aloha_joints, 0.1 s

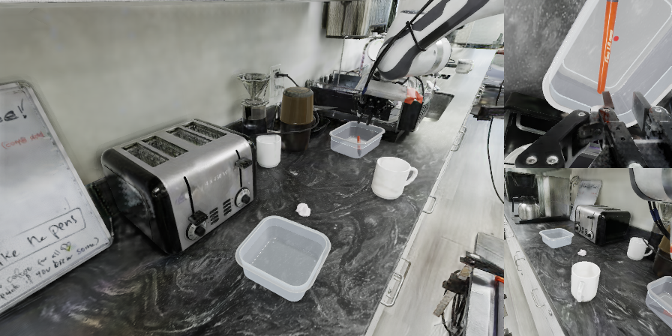R joints -47 29 12 -107 -8 151 33, 580 -415 94, 25 -14 -96, 90 41 17, 26. Camera 321 519 447, 55 -66 -52, -78 -63 -3
[-0.825, 0.503, 0.208, -1.864, -0.132, 2.644, 0.580, 0.30]

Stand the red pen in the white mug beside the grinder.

[-0.847, 0.505, 0.231, -1.855, -0.092, 2.602, 0.541, 0.30]
